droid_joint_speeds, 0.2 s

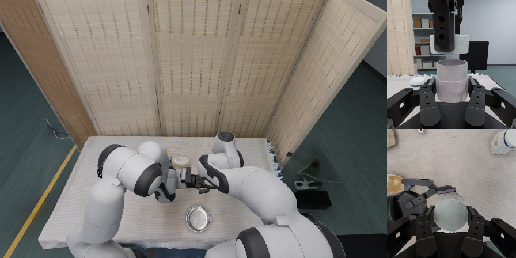R joints 16 -22 -9 -155 -5 132 -24, 382 -199 223, 0 0 -100, -18 -98 0, 47. L joints -34 29 6 -136 -119 95 121, 379 -196 154, 0 -100 0, -100 0 0, 45. Camera -125 -69 1141, 67 0 -74, 3 -100 3

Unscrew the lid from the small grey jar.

[0.01, 0.00, 0.00, 0.00, 0.00, 0.00, 0.00, 0.91, 0.00, 0.00, 0.00, 0.00, 0.00, 0.00, 0.00, 0.94]
